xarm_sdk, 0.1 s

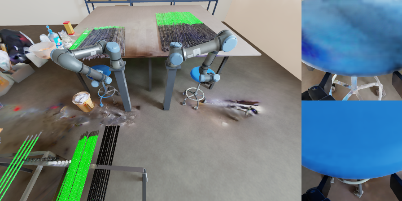R -25 -758 -282, 60 -8 -80, -13 -99 0, 88. L 105 619 -277, 84 20 -50, 24 -97 0, 87. Camera -1160 -15 759, 65 -2 -76, -4 -100 0
right.set_servo_cartesian([-24.9, -757.7, -282.2, 179.8, -37.3, -7.6])
right.set_gripper_position(850)
left.set_servo_cartesian([104.6, 618.9, -277.1, 179.8, -59.7, 14.0])
left.set_gripper_position(848)

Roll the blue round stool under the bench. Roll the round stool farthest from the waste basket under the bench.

right.set_servo_cartesian([34.1, -783.7, -281.8, 180.2, -39.4, -5.0])
left.set_servo_cartesian([162.0, 640.5, -277.4, 180.1, -59.7, 12.2])
left.set_gripper_position(847)
